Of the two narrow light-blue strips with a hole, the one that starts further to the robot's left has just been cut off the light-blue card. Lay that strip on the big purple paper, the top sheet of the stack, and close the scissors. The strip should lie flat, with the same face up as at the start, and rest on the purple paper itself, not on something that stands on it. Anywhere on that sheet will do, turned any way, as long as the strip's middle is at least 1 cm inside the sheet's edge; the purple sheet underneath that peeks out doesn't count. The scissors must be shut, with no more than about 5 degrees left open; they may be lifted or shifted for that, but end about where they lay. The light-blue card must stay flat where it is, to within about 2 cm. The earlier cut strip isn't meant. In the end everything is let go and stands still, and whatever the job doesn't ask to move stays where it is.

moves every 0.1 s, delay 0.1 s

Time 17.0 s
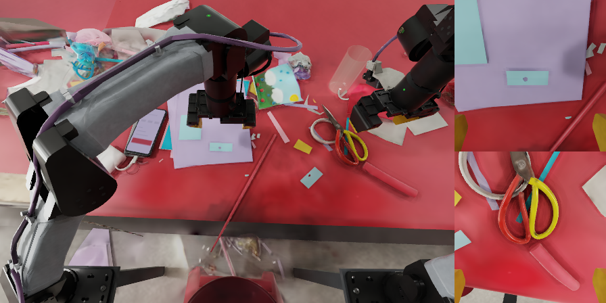C564 R585610318501600499597500522091 L495612321500600509600500498092

hold
hold
hold
hold
hold
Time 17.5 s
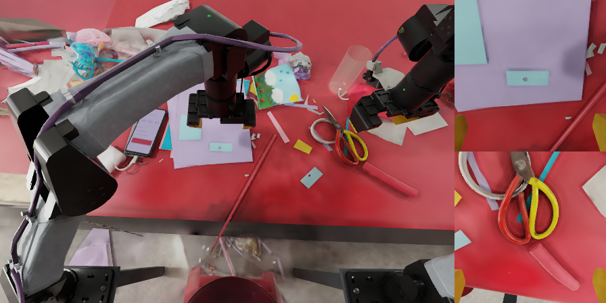C564 R585610318501600499597500522091 L495612321500600509600501498092

hold
hold
hold
hold
hold
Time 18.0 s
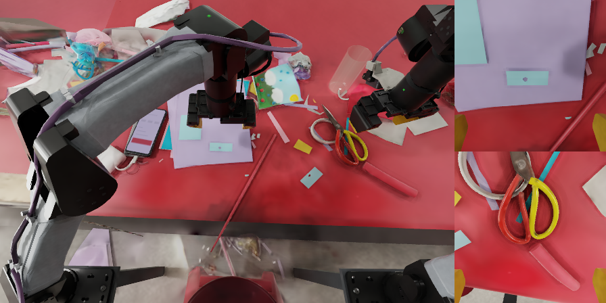C564 R585610318501600499597500522091 L495612321500600509600501498092

done
